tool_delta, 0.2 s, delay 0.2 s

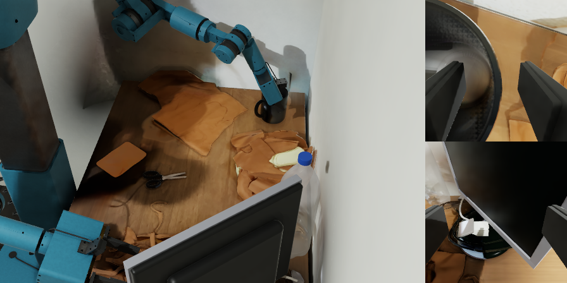R -165 860 563, 93 36 -10, -11 2 -99, 72. L 206 1019 1269, 42 90 8, 19 0 -98, 39. Camera 1105, 0 68 73, 100 0 0

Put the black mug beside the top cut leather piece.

L501499500501499500461
